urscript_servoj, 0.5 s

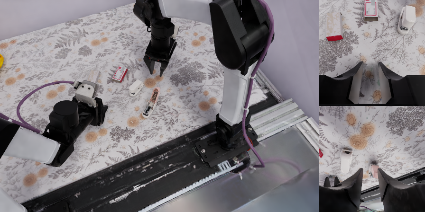R joints 14 105 80 -65 0 58, 302 -194 89, 2 -1 -100, -68 -73 -1, 31. L joints -45 106 25 59 -1 -3, 290 27 25, 68 -64 -37, -69 -73 0, 31. Camera -124 -12 690, 43 -19 -88, -41 -91 0
servoj([0.2523, 1.8365, 1.3935, -1.1267, 0.0059, 1.0058]) # right
rq_move(169) # right
servoj([-0.7805, 1.8533, 0.4281, 1.0335, -0.0147, -0.0477]) # left
rq_move(168) # left

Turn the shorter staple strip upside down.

rq_move(166) # right
servoj([-0.7724, 1.8863, 0.4254, 1.0666, -0.0030, -0.0448]) # left
rq_move(166) # left
